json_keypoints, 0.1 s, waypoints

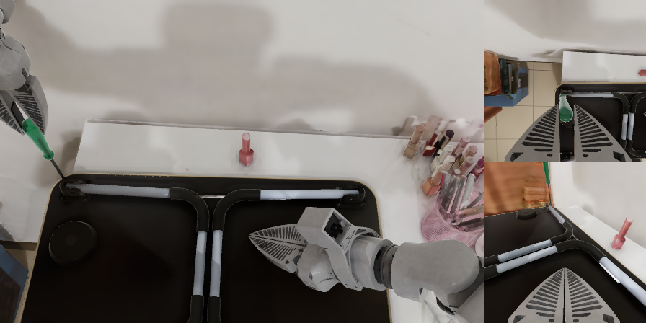R 374 21 25, 35 72 -60, 90 -43 0, 0. L 466 368 201, -2 -7 -100, 4 -100 7, 23. Camera 38 26 856, 50 3 -86, 6 -100 0
{"right": {"points": [332.6, -64.9, 98.0, 365.3, 25.5, 25.4, 383.3, 16.8, 25.4]}, "left": {"points": [468.5, 377.0, 320.3, 466.3, 346.6, 202.3, 464.8, 389.7, 199.1]}}

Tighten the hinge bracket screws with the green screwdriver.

{"right": {"points": [332.9, -64.4, 96.6, 365.3, 25.5, 23.4, 383.3, 16.8, 23.4]}, "left": {"points": [468.9, 376.0, 319.0, 466.2, 357.5, 200.0, 465.5, 377.5, 198.6]}}
